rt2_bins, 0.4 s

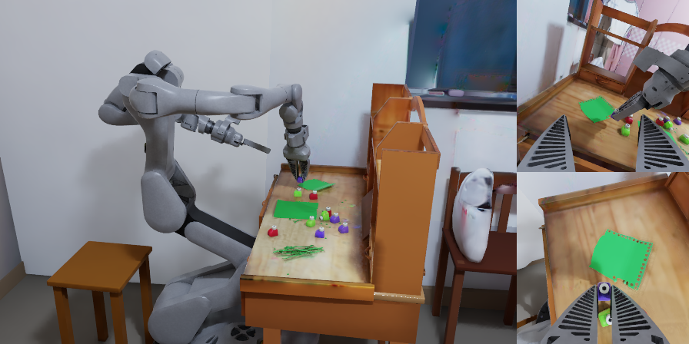R 501 187 61, 12 35 -93, 94 -33 0, 22. L 361 253 148, 93 -2 -37, 11 -94 31, 119. Camera 518 -1770 795, -9 94 -34, 100 10 0

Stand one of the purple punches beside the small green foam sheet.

0 128 128 128 128 128 128 220 128 128 128 128 128 128 3
